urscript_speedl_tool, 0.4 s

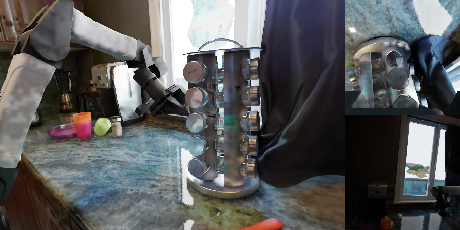R 45 117 554, 65 73 -20, 53 -25 81, 41. Camera 301, -1 23 97, 100 5 0

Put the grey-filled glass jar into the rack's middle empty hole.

speedl(in_tool([-0.028, -0.002, 0.027, 0.00, 0.00, 0.00]), a=5)
rq_move(255)
